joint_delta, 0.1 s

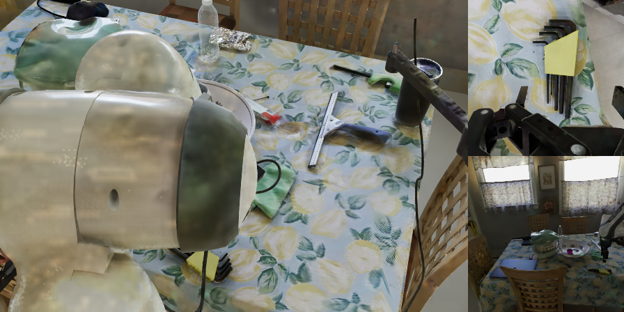R joints -6 -3 -28 -152 -3 150 -54, 349 -237 127, 1 0 -100, -40 91 0, 88. Camera -213 -7 966, 60 -33 -73, -49 -87 -1

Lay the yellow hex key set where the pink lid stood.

R501505498504501499499501
